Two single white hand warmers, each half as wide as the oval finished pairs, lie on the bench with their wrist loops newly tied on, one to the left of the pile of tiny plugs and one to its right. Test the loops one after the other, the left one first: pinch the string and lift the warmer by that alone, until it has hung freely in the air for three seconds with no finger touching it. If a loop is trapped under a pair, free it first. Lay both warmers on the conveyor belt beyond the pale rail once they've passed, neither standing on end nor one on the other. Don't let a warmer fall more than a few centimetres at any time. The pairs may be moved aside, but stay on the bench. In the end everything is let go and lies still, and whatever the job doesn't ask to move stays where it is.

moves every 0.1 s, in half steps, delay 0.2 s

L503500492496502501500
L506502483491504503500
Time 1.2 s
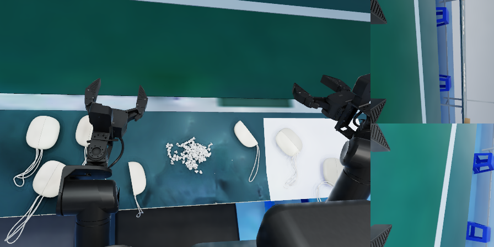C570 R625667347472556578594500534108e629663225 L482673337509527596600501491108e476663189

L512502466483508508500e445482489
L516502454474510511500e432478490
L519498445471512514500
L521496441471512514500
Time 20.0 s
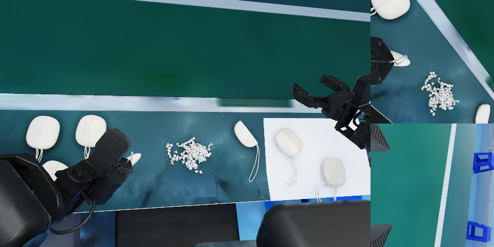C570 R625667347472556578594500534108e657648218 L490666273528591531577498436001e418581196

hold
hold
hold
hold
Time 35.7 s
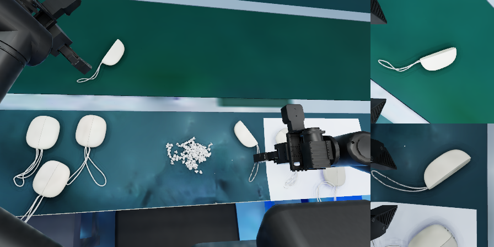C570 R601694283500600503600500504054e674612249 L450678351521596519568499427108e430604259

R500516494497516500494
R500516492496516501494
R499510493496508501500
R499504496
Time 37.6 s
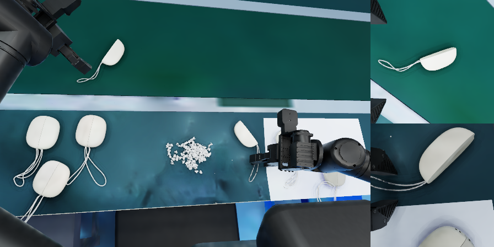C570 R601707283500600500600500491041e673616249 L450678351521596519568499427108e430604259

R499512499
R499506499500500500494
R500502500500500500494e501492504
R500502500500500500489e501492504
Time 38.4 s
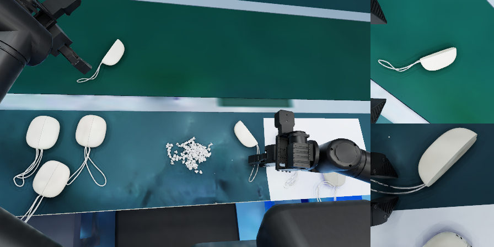C570 R600708283499600500600501492029e672617250 L450678351521596519568499427108e430604259

R507504499500500497489
R507504499500500497489
R509504497500500497490
R509504497499502499491
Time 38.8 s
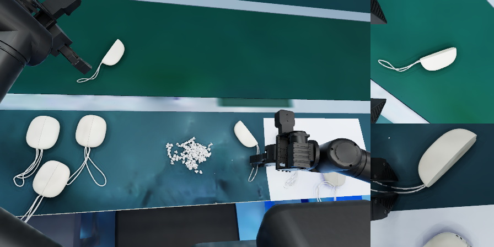C570 R600708283499600500600501492018e672617250 L450678351521596519568499427108e430604259

R509504497499502499493
R509504497499500499495
R509504497500500497495
R509504497
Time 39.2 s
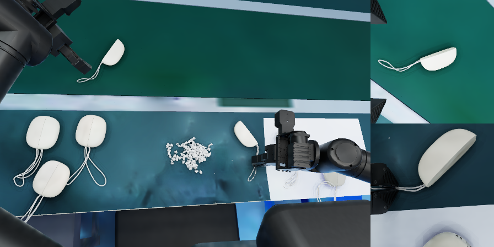C570 R600708283499600500600501492004e673617250 L450678351521596519568499427108e430604259

R507504499
R506504497
R506504497
R506504497499502499504
R506504497
R506504497
R506504497
R506504497
R506504497
R506504497
R506504497
R506504497
R506504497
R506504497
R506504497
R506504497
R507500499499500499490
R508496500
R504482507
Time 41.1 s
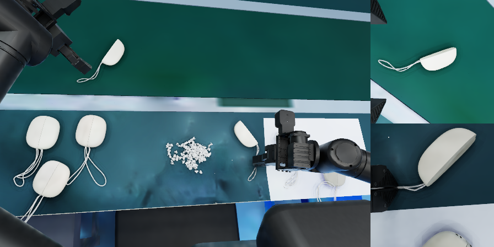C570 R600708283499600500600501491002e673616250 L450678351521596519568499427108e430604259

R495466515
R487450527503498503499
R484442532506494503499
R482444536510486504499
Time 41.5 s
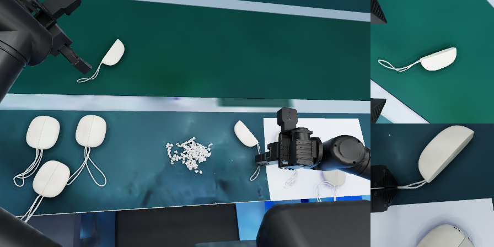C570 R601704284501600499600499491002e673615250 L450678351521596519568499427108e430604259

R481448538513478507499
R481450541514472509499
R482452542517470509499
R484454544517470509499
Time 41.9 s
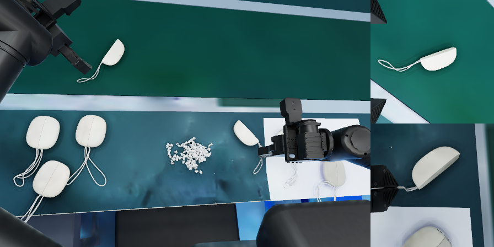C570 R599694290497600505600502506002e673612252 L450678351521596519568499427108e430604259

R484456544517468509499
R482458548517468509499
R482460548517468509499
R479462551518468507499
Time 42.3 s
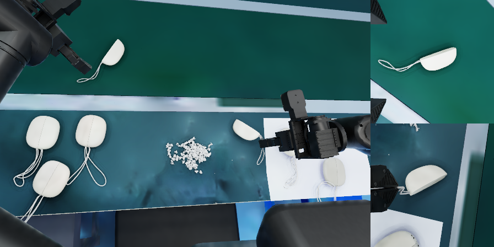C570 R596687298490598514595506530002e673609254 L450678351521596519568499427108e430604259

R478464552518468507499
R478462549517470509499
R481460546515470510499
R482454536514472509499
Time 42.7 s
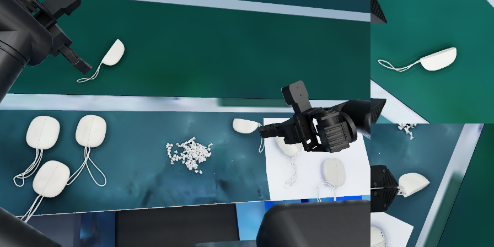C570 R593681307481596522586506551002e673607256 L450678351521596519568499427108e430604259

R487448529514476506499
R490448521511480506499
R493450513510484504499
R494462508508490503499
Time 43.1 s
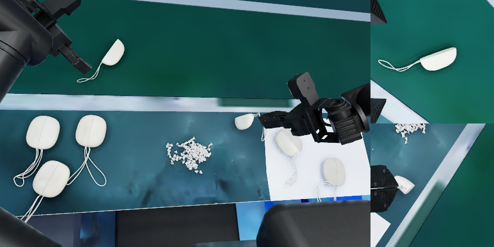C570 R591673312472593524575505566002e673604257 L450678351521596519568499427108e430604259

R493472504506492503499
R493484501
R494488503
R494492500
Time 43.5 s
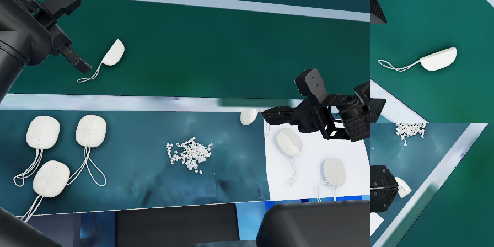C570 R591668314470592526571503570002e673602256 L450678351521596519568499427108e430604259

R494492500
R494492500
R494492500
R496496499
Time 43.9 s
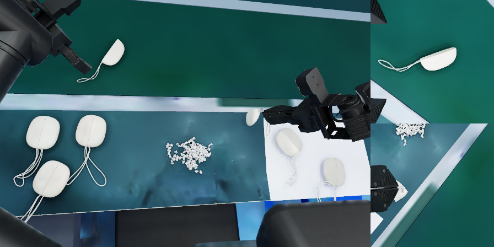C570 R590668314470592526571503570002e673602256 L450678351521596519568499427108e430604259

hold
hold
hold
hold
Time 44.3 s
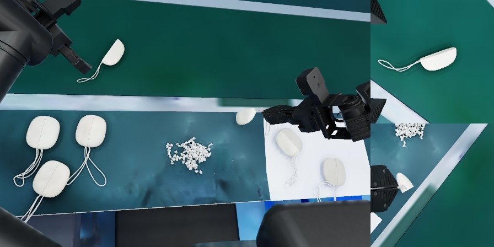C570 R590667314469591526571503571002e673602256 L450678351521596519568499427108e430604259

hold
hold
hold
hold
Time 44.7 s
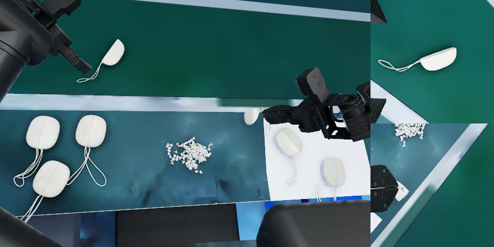C570 R590667314469591526571503571002e673602256 L450678351521596519568499427108e430604259

hold
hold
hold
hold
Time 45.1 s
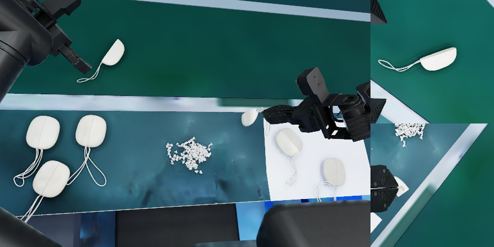C570 R590667314469591526571503571002e673602256 L450678351521596519568499427108e430604259

hold
hold
hold
hold
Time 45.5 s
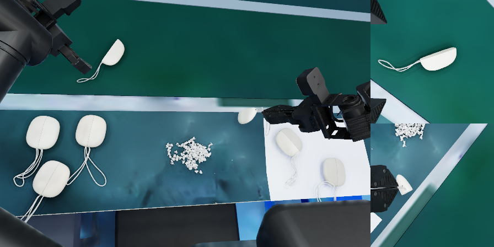C570 R590667314469591526571503571002e673602256 L450678351521596519568499427108e430604259

hold
hold
hold
hold
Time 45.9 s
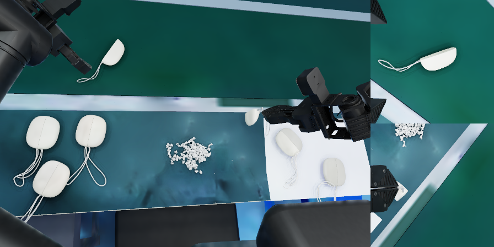C570 R590667314469591526571503571002e673602256 L450678351521596519568499427108e430604259

hold
hold
hold
hold
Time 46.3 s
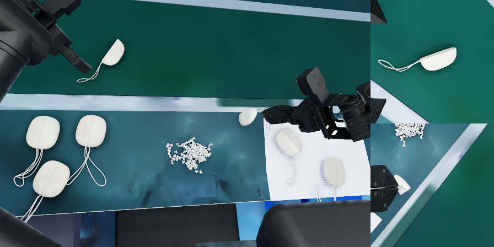C570 R590667314469591526571503571002e673602256 L450678351521596519568499427108e430604259

hold
hold
hold
hold
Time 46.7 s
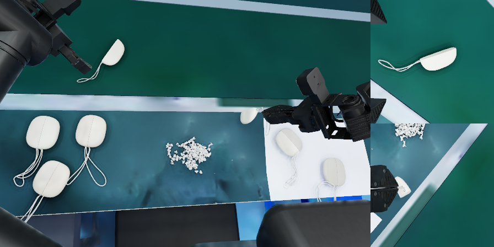C570 R590667314469591526571503571002e673602256 L450678351521596519568499427108e430604259

hold
hold
hold
hold
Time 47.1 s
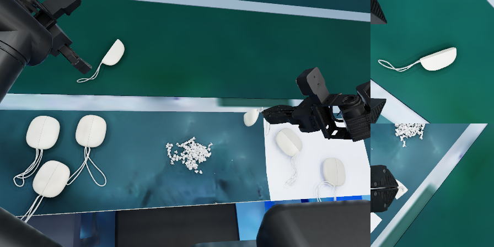C570 R590667314469591526571503571002e673602257 L450678351521596519568499427108e430604259

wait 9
R500500508
R500500517
R499500540501498501499
R499502557
R499500568503498500499
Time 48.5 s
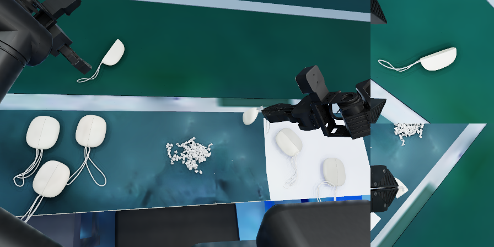C570 R590668317469591526570504571002e672603259 L450678351521596519568499427108e430604259

R497500572503496500499
R497498564503496503499
R497498564
R499498571501496501499
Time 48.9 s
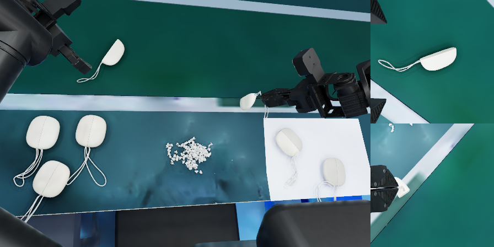C570 R590669330468591527568503573002e667606265 L450678351521596519568499427108e430604259

R497498569503496500499e478488532
R499500568503496500499e480484528
R500500572503496500499
R499500568504496501499
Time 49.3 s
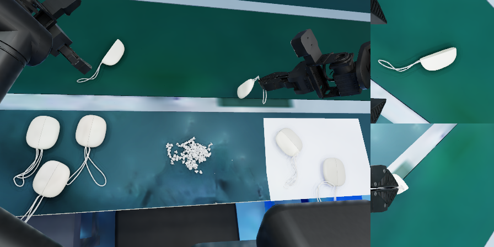C570 R590669342466590527566503575002e663606270 L450678351521596519568499427108e430604259

R496500568
R499502571501496501499
R497500569
R502504568503498500499
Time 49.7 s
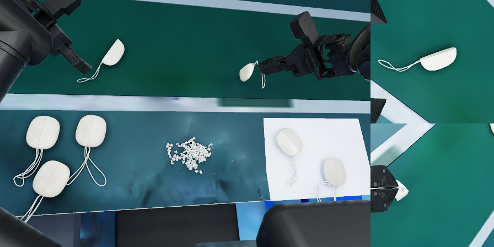C570 R590670358464589527563502578002e657604277 L450678351521596519568499427108e430604259

R499504571503496500499
R500504564
R502506565503498500499
R502510571
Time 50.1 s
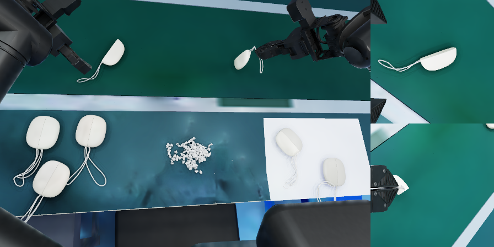C570 R590671371463589527561501579002e650602283 L450678351521596519568499427108e430604259

R502510551
R506512538
R512518538500498500499
R525530523
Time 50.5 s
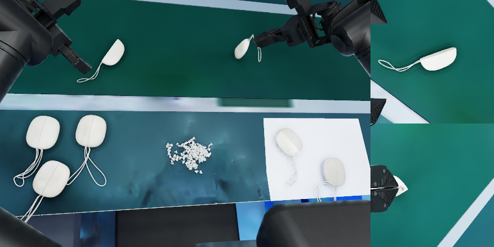C570 R590673382462588528560501580002e643602287 L450678351521596519568499427108e430604259

R531534506
R543542484
R550546471
R552550464496502496499
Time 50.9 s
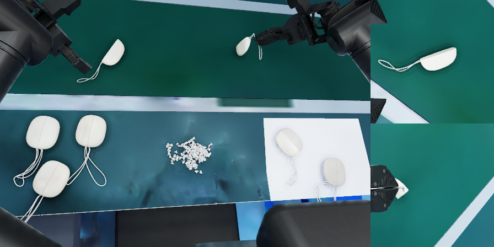C570 R594678385462588528559500581002e642603287 L450678351521596519568499427108e430604259

R547550463495500491499
R545550463493500490499
R546550464492500489500
R542550468490500487500
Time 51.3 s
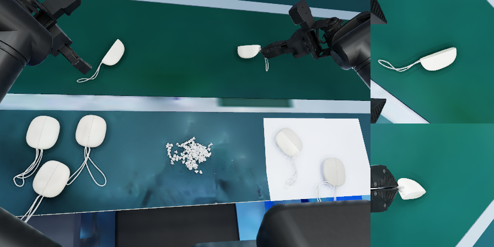C570 R605688377466590525560500580002e649606283 L450678351521596519568499427108e430604259

R532546472489500488500
R520532483493500493500
R516526488497500494500
R516526488497500494500
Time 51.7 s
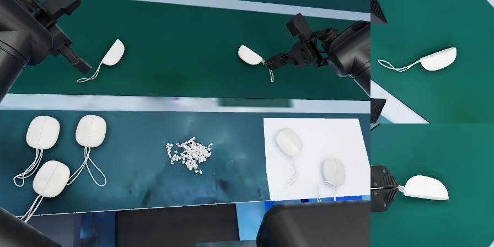C570 R612696372472594520560501580002e650607282 L450678351521596519568499427108e430604259

R516526488494500494500
R511520492
R507516496e496514499
R507516496499500496500
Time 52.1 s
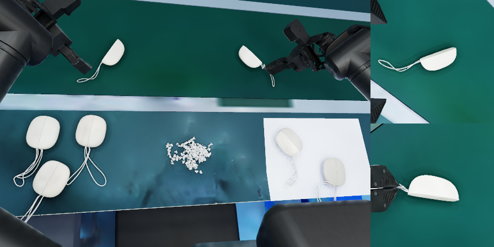C570 R614700370475595518560501580002e649609282 L450678351521596519568499427108e430604259

R504516493
R503514494
R507512496499500499500
R507512496
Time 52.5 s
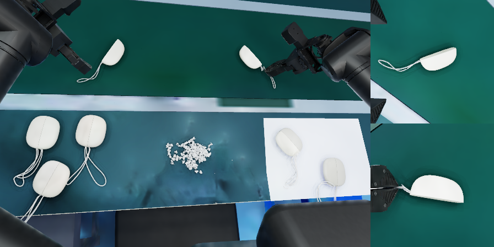C570 R615703370477596517559500580002e649610282 L450678351521596519568499427108e430604259

R506508497499502499540
R501506499499502499540
R500502500499500499531
R500502500499500499513
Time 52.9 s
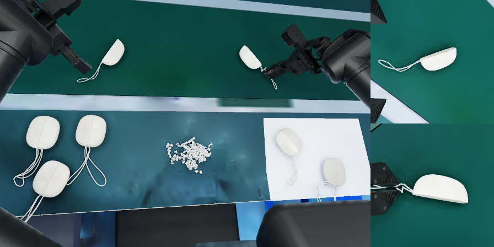C570 R616704369477596517560500580028e649611282 L450678351521596519568499427108e430604259

hold
hold
hold
hold
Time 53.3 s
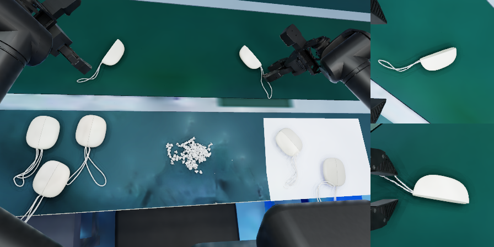C570 R616704369478596516560501580040e648611282 L450678351521596519568499427108e430604259

hold
hold
hold
hold
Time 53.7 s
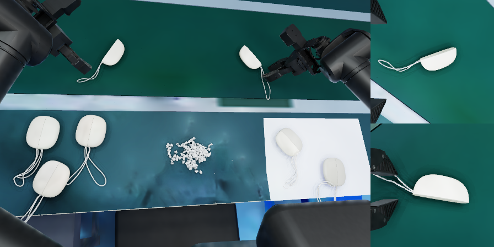C570 R616704369478596516560500580040e648611282 L450678351521596519568499427108e430604259

hold
hold
hold
hold
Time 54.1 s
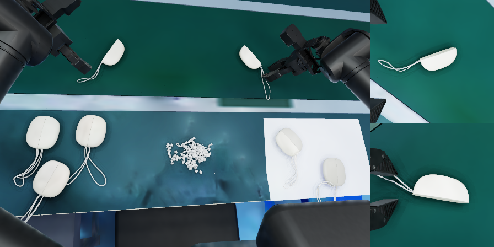C570 R616704369478596516560500580040e648610282 L450678351521596519568499427108e430604259

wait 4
R501490499
R504482496
R509462495
R511446492
R512430489501500501515
R513424485501500501515
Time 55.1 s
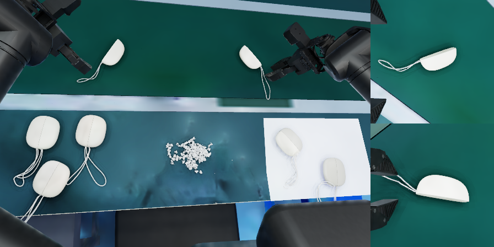C570 R618698368479596516560500580040e651607280 L450678351521596519568499427108e430604259

R515422480501498501540
R516424476501498501540
R512442480501500501540
R506460489501500501531
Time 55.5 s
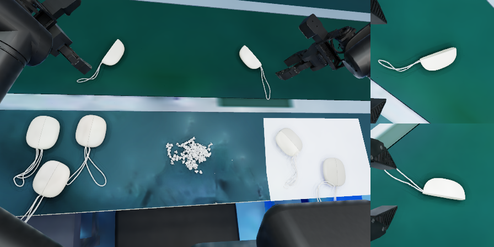C570 R621684363478596516560501580077e657602277 L450678351521596519568499427108e430604259

R502480493500500500519
R500492497500500500510
R496498499
hold
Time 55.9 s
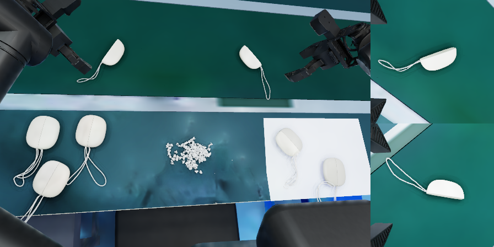C570 R623679362479596516560500580108e660599275 L450678351521596519568499427108e430604259

hold
hold
hold
hold
hold
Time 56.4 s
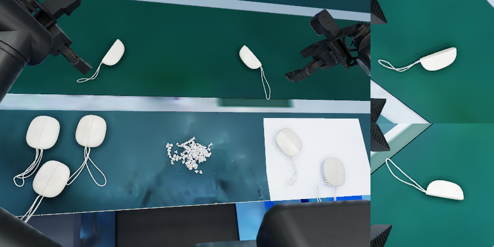C570 R622678362478596516560500580108e660599275 L450678351521596519568499427108e430604259

hold
hold
hold
hold
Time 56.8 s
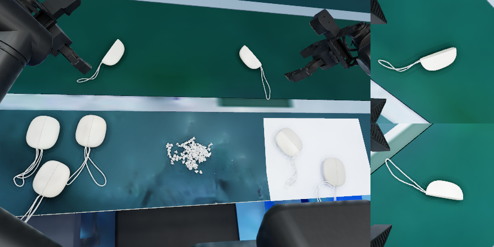C570 R622678362478596516560500580108e660599275 L450678351521596519568499427108e430604259

hold
hold
hold
hold
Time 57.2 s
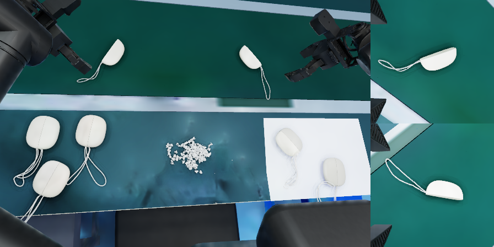C570 R622678362478596516560500580108e660599275 L450678351521596519568499427108e430604259

hold
hold
hold
hold
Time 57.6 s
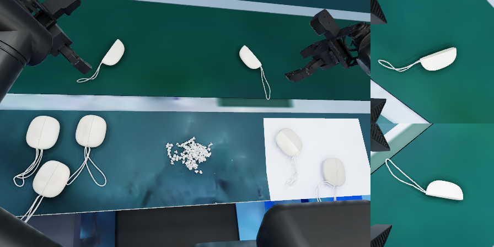C570 R622678362478596516560500580108e660599275 L450678351521596519568499427108e430604259

done
